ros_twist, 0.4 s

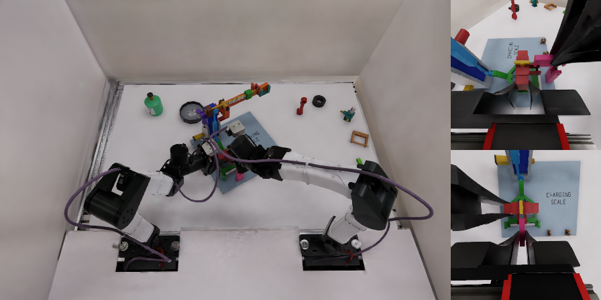R 264 2 123, 61 34 -72, 49 -87 1, 12. L 296 64 81, 48 -84 -26, -87 -49 -1, 24. Camera -169 41 950, 50 1 -87, -1 -100 -1

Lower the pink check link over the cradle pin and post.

right_twist: {linear: {x: -0.002, y: 0.001, z: -0.009}, angular: {x: 0.00, y: 0.00, z: 0.01}}
right_gripper: {position: 0.000}
left_twist: {linear: {x: 0.000, y: 0.000, z: 0.000}, angular: {x: 0.00, y: 0.00, z: 0.00}}
left_gripper: {position: 0.000}
